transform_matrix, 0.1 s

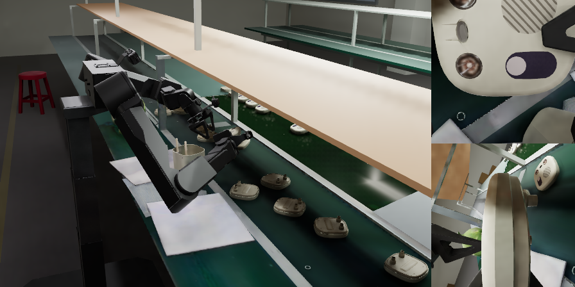R 430 -80 202, 40 91 -8, 36 -24 -90, 24. L 390 -5 211, 46 -33 -82, -56 -83 1, 100. Camera -245 -1646 804, 35 87 -34, 93 -37 0
right matrix: 0.846 0.355 0.398 0.430 -0.330 -0.237 0.914 -0.080 0.419 -0.904 -0.084 0.202; gripper: 0.024
left matrix: 0.686 -0.561 0.463 0.390 -0.457 -0.828 -0.326 -0.005 0.566 0.013 -0.824 0.211; gripper: 0.100

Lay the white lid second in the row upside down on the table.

right gripper: 0.000
left matrix: 0.704 -0.510 0.494 0.395 -0.416 -0.860 -0.295 0.029 0.575 0.002 -0.818 0.216
